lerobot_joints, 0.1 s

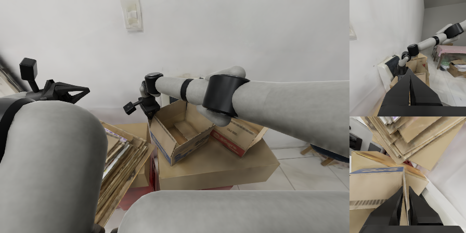R joints -58 -29 -60 -27 -30 13 -71, 555 177 160, 1 6 -100, 86 51 4, 13. L joints -26 104 -50 -103 97 -42 -81, 429 333 396, 40 -92 1, -92 -40 -1, 0. Torso joints 681. Base. Camera 64 60 647, 71 -1 -70, 0 -100 1
{"right_j1.pos": -58.5, "right_j2.pos": -28.8, "right_j3.pos": -59.5, "right_j4.pos": -26.6, "right_j5.pos": -29.7, "right_j6.pos": 13.2, "right_j7.pos": -70.9, "right_grip.pos": 14, "left_j1.pos": -26.4, "left_j2.pos": 104.3, "left_j3.pos": -50.3, "left_j4.pos": -103.4, "left_j5.pos": 97.0, "left_j6.pos": -42.2, "left_j7.pos": -80.7, "left_grip.pos": 0, "t1.pos": 680.6, "forward.pos": 0.0, "left.pos": 0.0, "turn_left.pos": 0.0}

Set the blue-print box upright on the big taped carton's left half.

{"right_j1.pos": -59.2, "right_j2.pos": -28.5, "right_j3.pos": -60.4, "right_j4.pos": -27.2, "right_j5.pos": -28.6, "right_j6.pos": 12.8, "right_j7.pos": -70.9, "right_grip.pos": 16, "left_j1.pos": -26.4, "left_j2.pos": 104.3, "left_j3.pos": -50.3, "left_j4.pos": -103.4, "left_j5.pos": 97.0, "left_j6.pos": -42.2, "left_j7.pos": -80.7, "left_grip.pos": 0, "t1.pos": 680.6, "forward.pos": 0.0, "left.pos": 0.0, "turn_left.pos": 0.0}
